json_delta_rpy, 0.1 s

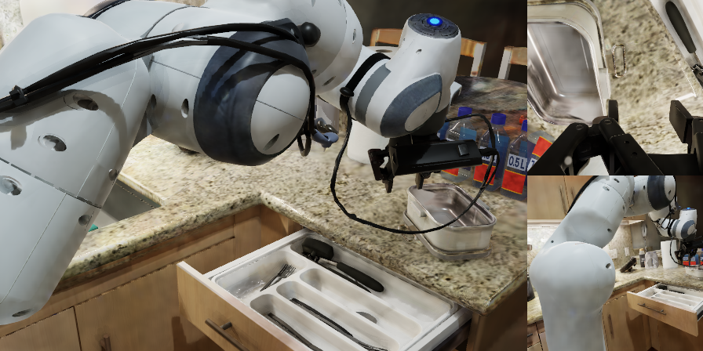R 830 97 136, 38 25 -89, -72 68 -11, 48. Camera -6 -350 553, 66 63 -40, 69 -72 0

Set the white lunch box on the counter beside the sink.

{"arm": {"position": {"x": 4.9, "y": -1.1, "z": -2.0}, "rotation": {"roll": -0.2, "pitch": -0.5, "yaw": 0.6}}}
